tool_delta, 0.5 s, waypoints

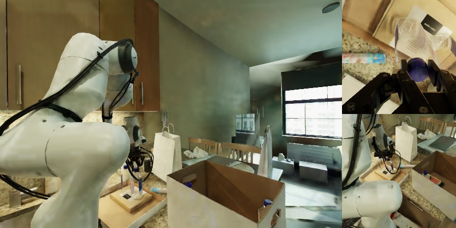R -229 345 871, 3 98 20, -99 0 13, 30. Camera 547, 0 0 100, 100 2 0

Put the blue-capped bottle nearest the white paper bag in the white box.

R465490314500501501470
